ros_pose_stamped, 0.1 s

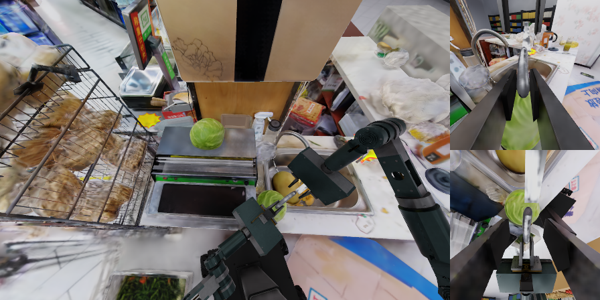R 412 -179 278, -6 17 -98, -93 -36 0, 40. L 382 -108 228, 35 -90 -25, -93 -36 0, 14. Base. Camera 325 90 806, 50 -9 -86, -23 -97 -3
right_pose: {position: {x: 0.4119, y: -0.1792, z: 0.2776}, orientation: {x: -0.821, y: 0.564, z: 0.073, w: 0.053}}
right_gripper: {position: 0.0399}
left_pose: {position: {x: 0.3820, y: -0.1081, z: 0.2282}, orientation: {x: 0.653, y: -0.446, z: 0.505, w: 0.347}}
left_gripper: {position: 0.0145}
base: {forward: 0.0000, left: 0.0000, turn_left: 0.000}

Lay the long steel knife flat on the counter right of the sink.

right_pose: {position: {x: 0.4122, y: -0.1780, z: 0.2592}, orientation: {x: -0.821, y: 0.564, z: 0.072, w: 0.052}}
right_gripper: {position: 0.0397}
left_pose: {position: {x: 0.3819, y: -0.1081, z: 0.2281}, orientation: {x: 0.653, y: -0.446, z: 0.505, w: 0.347}}
left_gripper: {position: 0.0000}
base: {forward: 0.0000, left: 0.0000, turn_left: 0.001}
